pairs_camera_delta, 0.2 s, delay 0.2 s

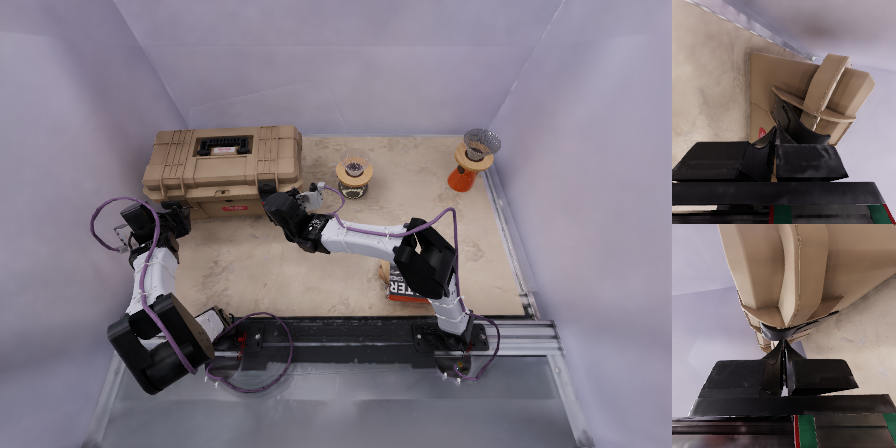R -195 -76 807, -38 -58 72, 21 71 68, 0. L -434 -32 828, -33 -34 88, -22 -88 -43, 0. Camera 854, 1 -48 -88

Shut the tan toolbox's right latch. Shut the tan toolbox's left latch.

R: position x=+1 y=-11 z=+9 rotation rx=+0.7 ry=+0.8 rz=-0.4 | L: position x=-6 y=-25 z=-17 rotation rx=+4.7 ry=-1.3 rz=+0.3
